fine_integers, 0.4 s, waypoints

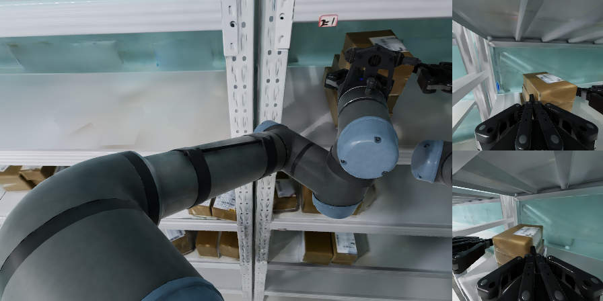R 603 -390 168, 87 46 -16, 47 -88 -1, 0. L 598 -264 167, 96 -24 -17, -24 -97 0, 0. Camera 30 -30 514, 68 8 -73, 5 -100 -6
60329,-38953,16813,-21133,-5127,-17967,0,59783,-26405,16693,22769,-2774,19110,0

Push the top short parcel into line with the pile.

60100,-40018,15986,-21314,-5108,-17943,5,59641,-25077,16003,22861,-2776,18972,11
